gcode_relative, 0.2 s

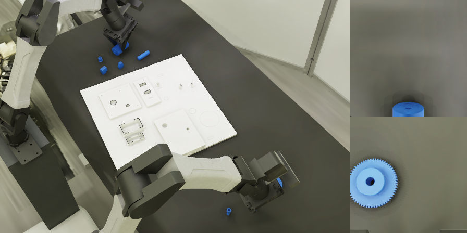R 406 -368 27, 48 -15 -87, -28 -96 1, 17. L 458 366 27, 33 8 -94, 24 -97 0, 29. Camera -62 -598 1098, 37 45 -81, 78 -63 0

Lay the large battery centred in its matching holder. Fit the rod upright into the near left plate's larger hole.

T1 G91 G1 X0.0 Y0.0 Z0.0 A0.0 B0.0 C0.0 S0.0
T2 G91 G1 X1.4 Y0.8 Z9.1 A0.1 B-1.1 C0.0 S0.0
